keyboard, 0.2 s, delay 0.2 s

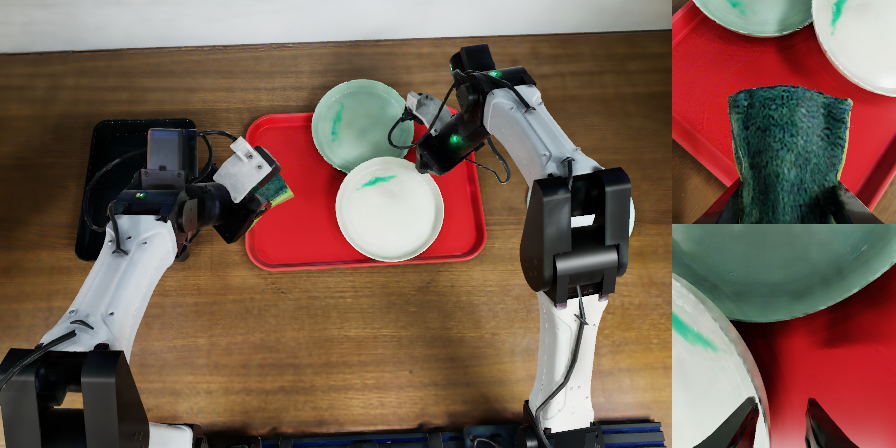R 150 853 443, -33 94 4, 72 22 66, 23. L -125 768 340, 48 77 42, 67 -1 -75, 36. Camera 901, -1 93 36, 100 1 0

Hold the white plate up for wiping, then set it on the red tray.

R> d1 r1 L> x10
